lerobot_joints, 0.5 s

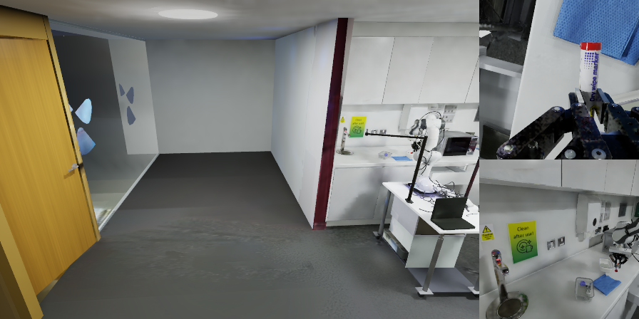R joints -1 2 -22 -125 2 123 46, 479 -206 92, -6 2 -100, 95 32 -5, 18. Camera -2469 1889 1141, 93 0 -36, 0 -100 0
{"j1.pos": -1.2, "j2.pos": 2.3, "j3.pos": -22.3, "j4.pos": -124.7, "j5.pos": 1.9, "j6.pos": 123.3, "j7.pos": 46.5, "grip.pos": 21}

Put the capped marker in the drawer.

{"j1.pos": -11.3, "j2.pos": -5.5, "j3.pos": -31.5, "j4.pos": -132.4, "j5.pos": -2.1, "j6.pos": 127.4, "j7.pos": 39.4, "grip.pos": 0}
